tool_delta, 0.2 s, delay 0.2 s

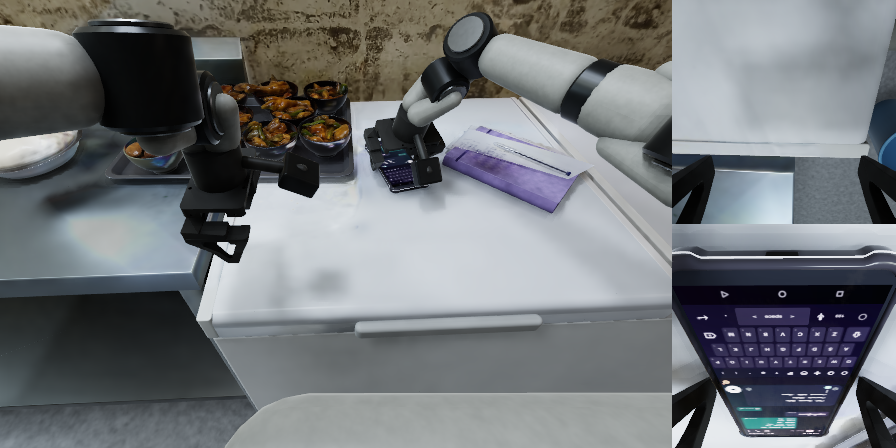R 113 387 546, -10 94 32, -96 -1 -27, 89. L -133 316 299, -2 100 5, 3 5 -100, 89. Base. Camera 401, -1 72 70, 100 1 0

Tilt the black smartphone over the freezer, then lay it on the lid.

R499499501501499499471 L500500500 B500500500
